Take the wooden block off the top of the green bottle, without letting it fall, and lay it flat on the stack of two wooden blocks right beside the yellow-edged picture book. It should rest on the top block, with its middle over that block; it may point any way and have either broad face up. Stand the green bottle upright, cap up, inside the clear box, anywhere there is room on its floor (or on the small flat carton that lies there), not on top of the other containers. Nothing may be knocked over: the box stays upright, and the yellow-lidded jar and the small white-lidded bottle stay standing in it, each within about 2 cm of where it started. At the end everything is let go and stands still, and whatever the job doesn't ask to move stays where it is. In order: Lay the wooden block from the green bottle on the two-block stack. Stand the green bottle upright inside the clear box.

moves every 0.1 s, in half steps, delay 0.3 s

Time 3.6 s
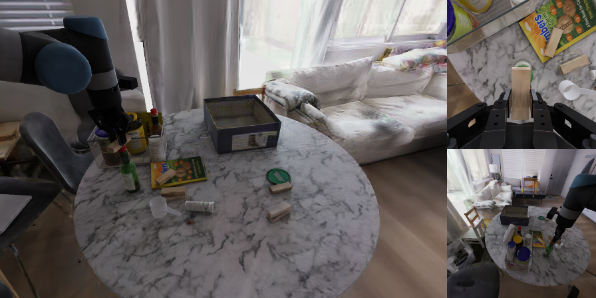C535 R425594390499600499595500468023

R602476480501554498490
R626494475502570499490
R634526471502586501490
R625544475501590498490
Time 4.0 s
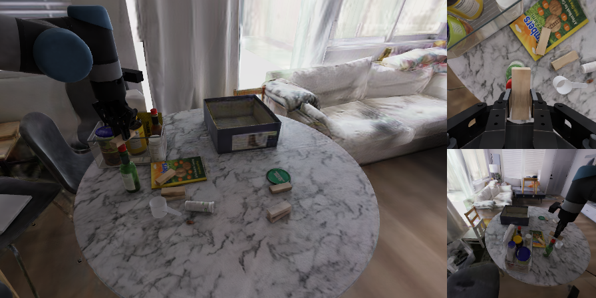C535 R434587388500600499589500454023

R595584483500592500490
R572610488501590498490
R535628494502574501490
R516624496500560500490
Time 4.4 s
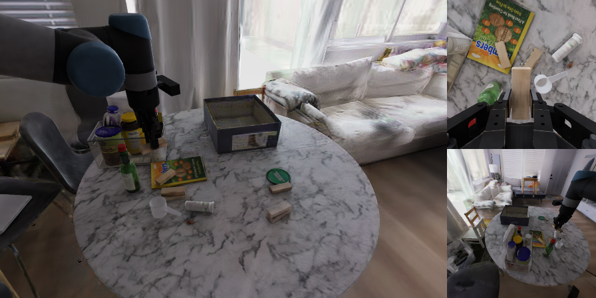C535 R456595384500600500551500414023

R502592499500532500490
R500562500500516500490
R500526500
R500512500
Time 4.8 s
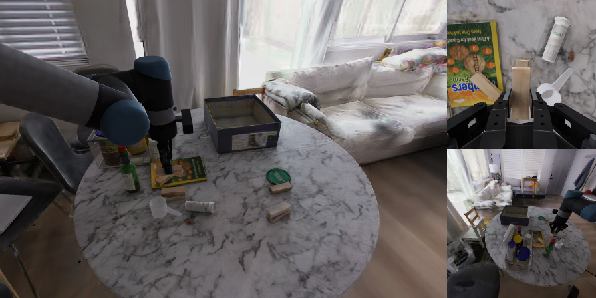C535 R461617383500600500513500401023

hold
hold
hold
hold
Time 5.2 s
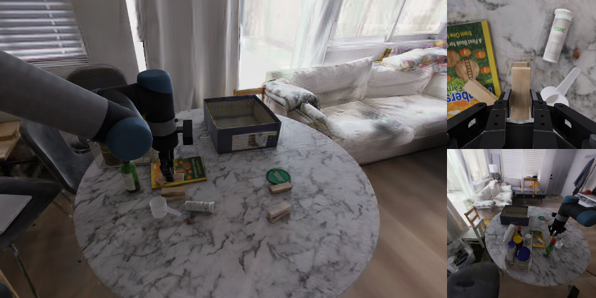C535 R461621383500600500512500401023

R499512502
R499524502
R499542502
R499552502
R499544502
R498530501
R498512501
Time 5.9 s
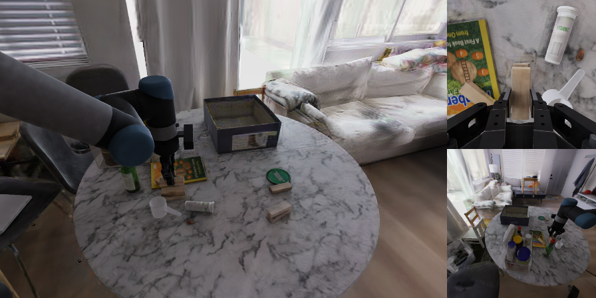C535 R461627383500600500512500401023

R498506501
hold
hold
hold
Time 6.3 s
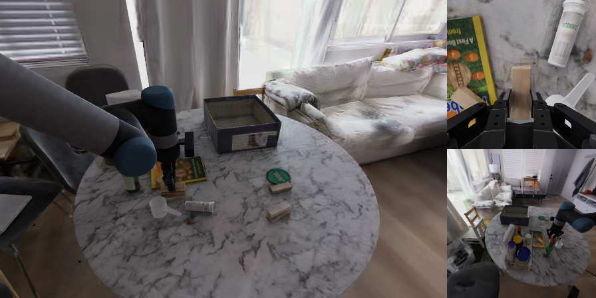C535 R461630383500600500512500401023

hold
R498500499500500500517
R498500499500500500517
R500500500500500500517
R500498500500500500511
R500484500
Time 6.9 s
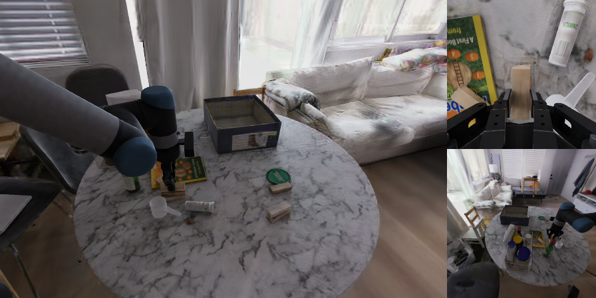C535 R461631383500600500512500401029

R500468500
R502426501501500498510
R502396501501500498510
R498360501501500498510
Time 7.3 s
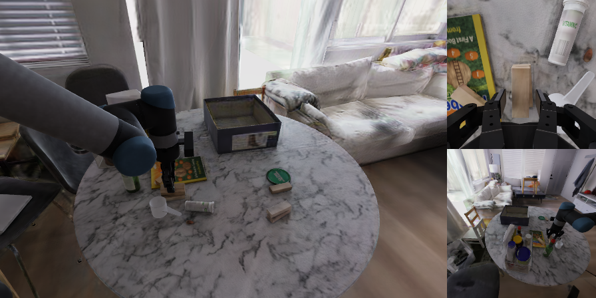C535 R461629383499600500512500401040

R493346502
R466350509
R443364514
R401404523
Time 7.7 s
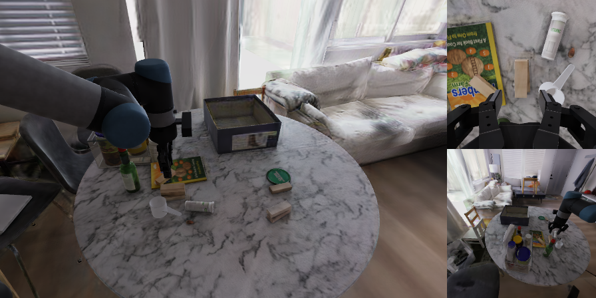C535 R460607383500600500512500401050

R377430526
R367472527
R374490525
R409504517
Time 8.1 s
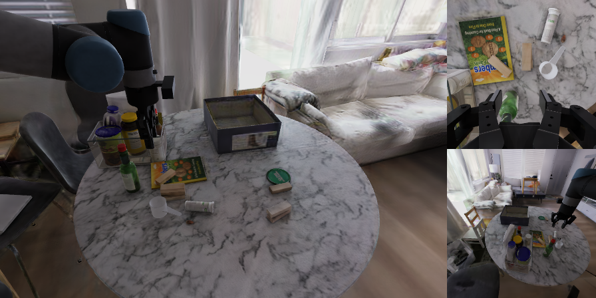C535 R445588387500600500512500401050

R438502511
R476500503
R489500501
hold
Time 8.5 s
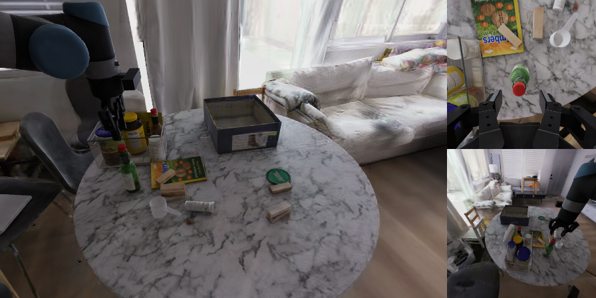C535 R427587390500600500512500401050

hold
R502514499
R505530497
R507560498
R507580498
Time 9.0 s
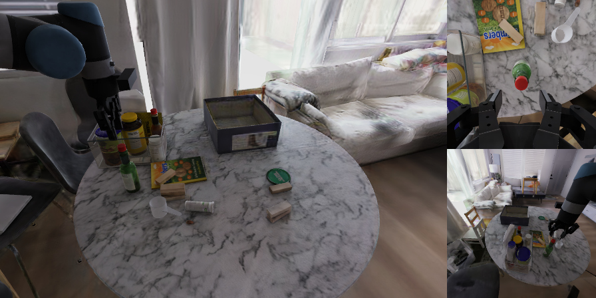C535 R425588391500600500512500401050

R504574499
R502552499
R502524499
R503512497
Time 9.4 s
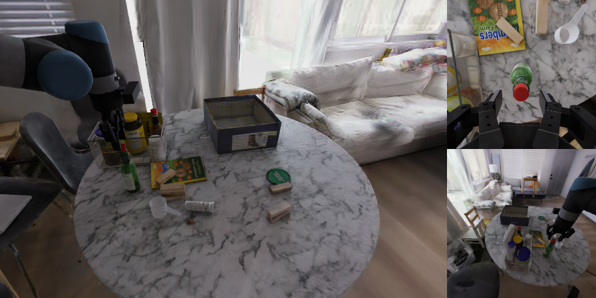C535 R426600391500600500512500401050

R502502499
hold
hold
hold
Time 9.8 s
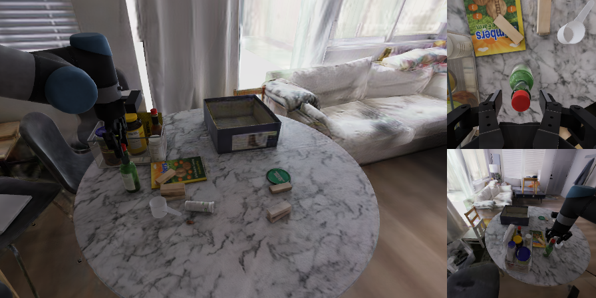C535 R426603391500600500512500401050

R501502498498500499460
R501500498498500499460
R500500500500500500460
R500498500500500500465
R500498500500500500477
R500498500500500500476
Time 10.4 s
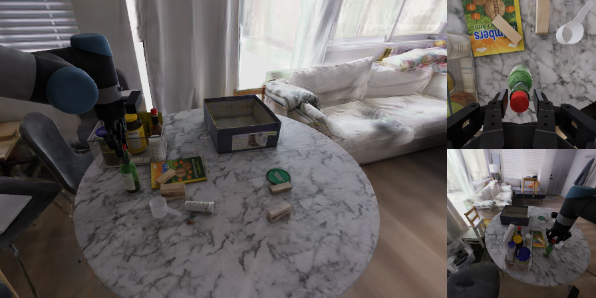C535 R426603390500600500512500401023

R499484502500500500476
R501470502
R502428501
R500398500
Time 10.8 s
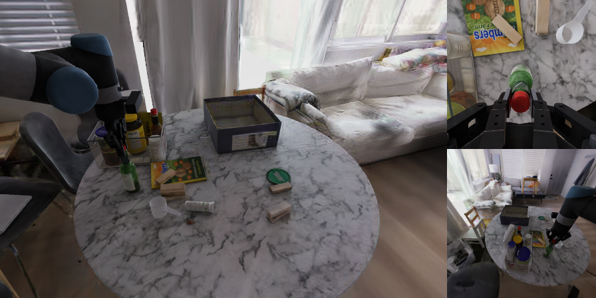C535 R426602390500600500512500401024

R500360500
R501348502
R503346526
R503354547
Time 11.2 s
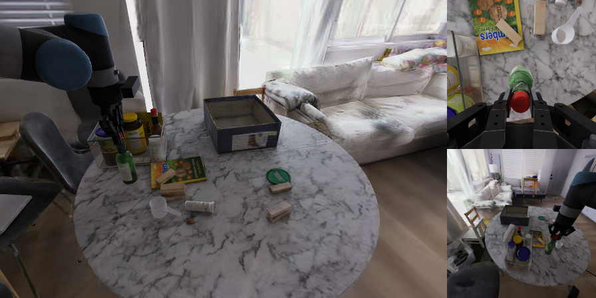C535 R426587390500600499512499401024

R504390591
R504420620
R506466648
R506486654
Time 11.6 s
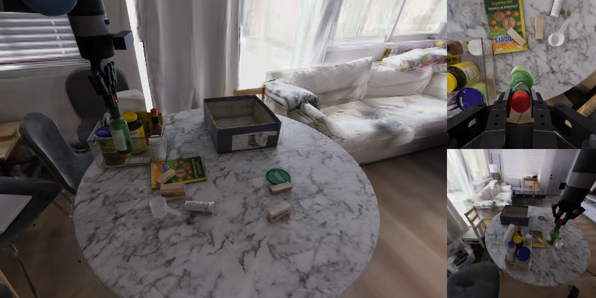C535 R427560398500600500512499401023

R505504643
R505504631
R502504590
R502502563
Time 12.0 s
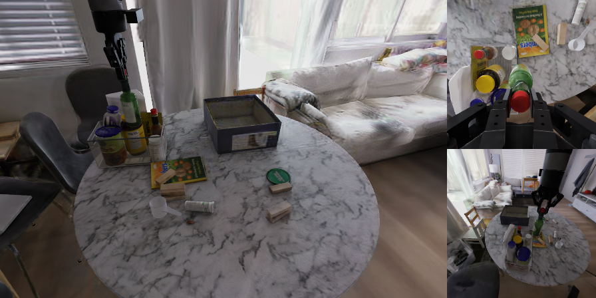C535 R428556425500600500512500401024

R499500525
R498500512
hold
hold
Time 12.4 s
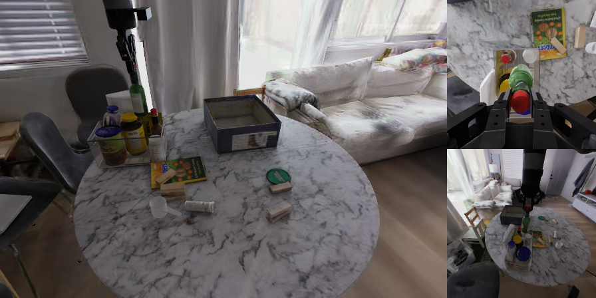C535 R429556438500600500512499401024

R499514502
R501526502
R501556502
R501574502
R502590501
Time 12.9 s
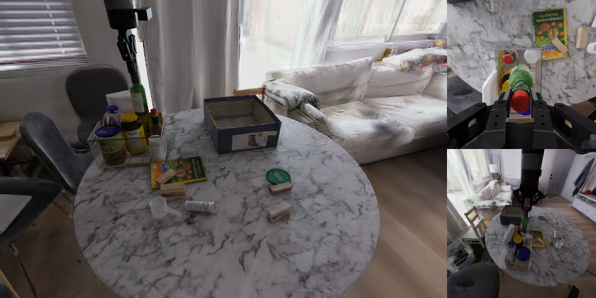C535 R429558439500600500512499401024

R502592501
R500594500
R500594500
R500592500
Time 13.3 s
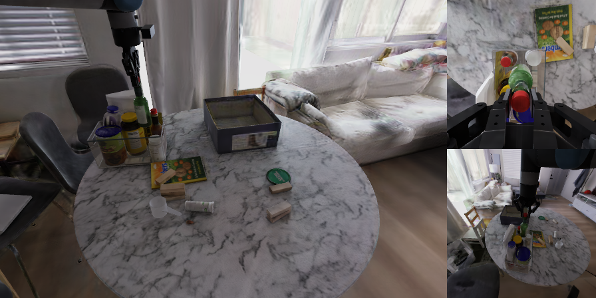C535 R429572439501600500512500401024

R501592498499500502490
R501586498
R501582498
R500558500
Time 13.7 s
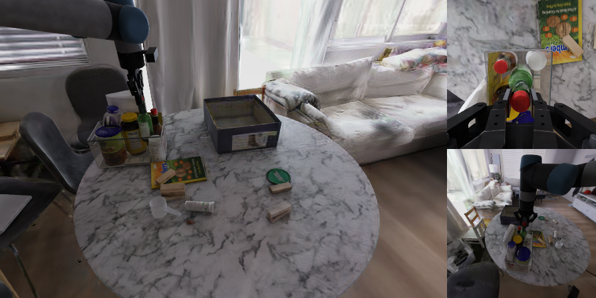C535 R429589439500600500512500401024

R500540500
R501518498
R499512498
R499504498
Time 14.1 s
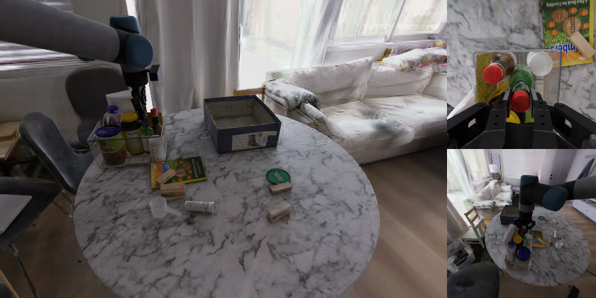C535 R429599439500600500512500401024

hold
hold
R500502500500500500516
R500502500500500500516
R500500500500500500516
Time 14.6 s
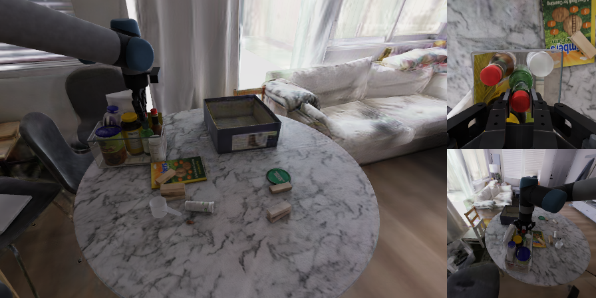C535 R429601439500600499512499401024

R500500500500500500511
R500488500
R500476500
R500440500
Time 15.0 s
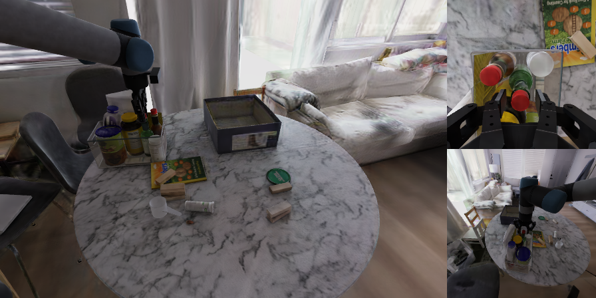C535 R429601439500600499512499401040

R502412501
R502390501
R502390501
R502414501
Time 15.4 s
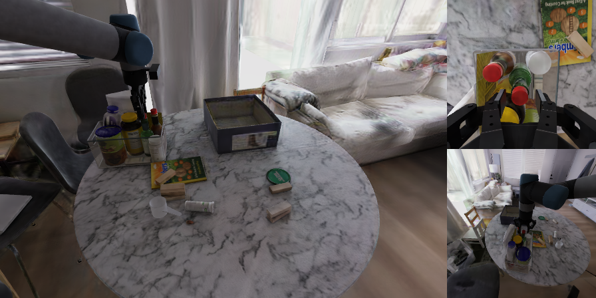C535 R429593439499600499512499401040

R501438502
R500470500
R500482500
R500490500
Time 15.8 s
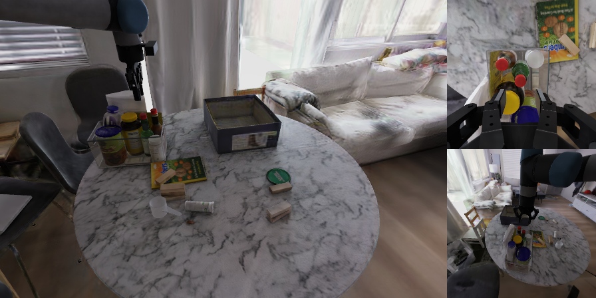C535 R429578439499600499512499401040

R500492500
R500492500
R500496500
hold
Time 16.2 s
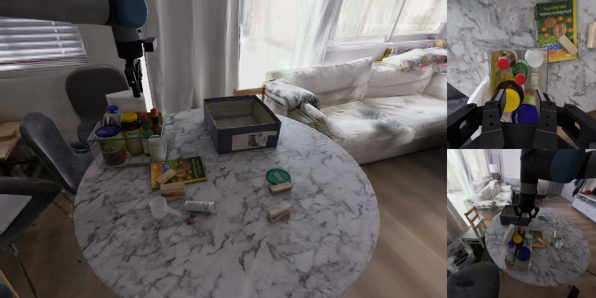C535 R429576439500600499512499401040

hold
hold
hold
hold
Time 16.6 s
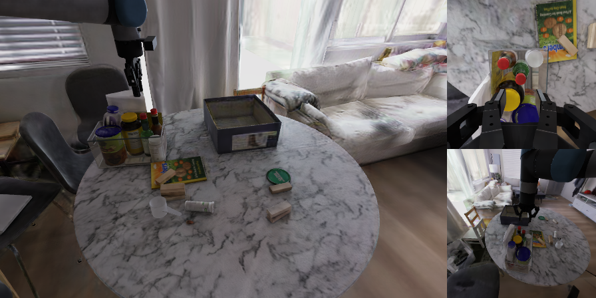C535 R429576439500600499512499401040

hold
hold
hold
hold
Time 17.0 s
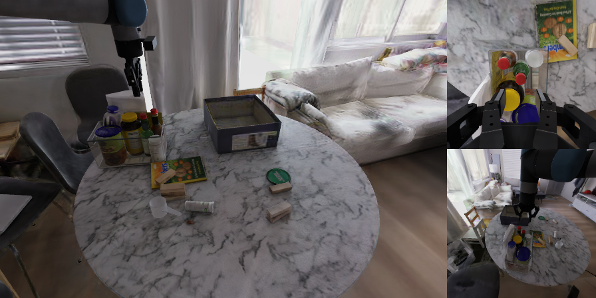C535 R429576439500600499512499401040

hold
hold
hold
hold
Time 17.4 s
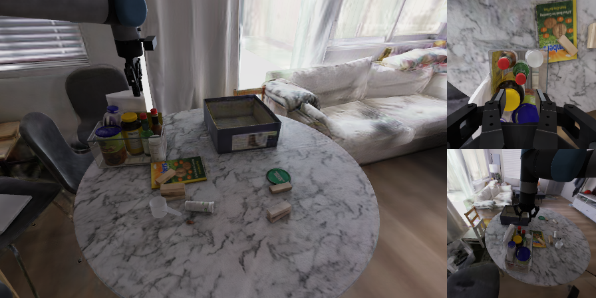C535 R429576439500600499512499401040

done
